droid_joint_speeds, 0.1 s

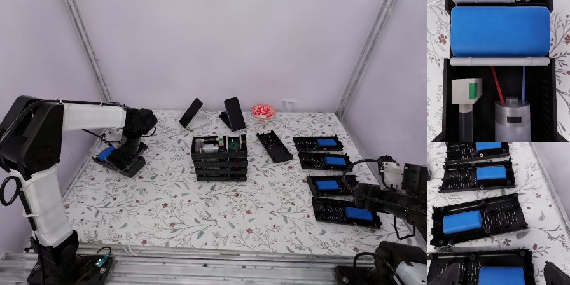R joints -8 22 20 -40 0 0, 201 -426 109, 74 -10 -67, -13 -99 0, 81. L joints -20 108 74 -57 -26 -85, 343 353 63, 16 42 -89, 91 -42 -3, 84. Camera -186 2 643, 74 4 -67, 4 -100 -1

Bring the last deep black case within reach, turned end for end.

[0.00, 0.00, 0.00, 0.00, 0.00, 0.00, 0.15, -0.08, -0.43, -0.54, 0.40, 0.07, 0.64, 0.25]
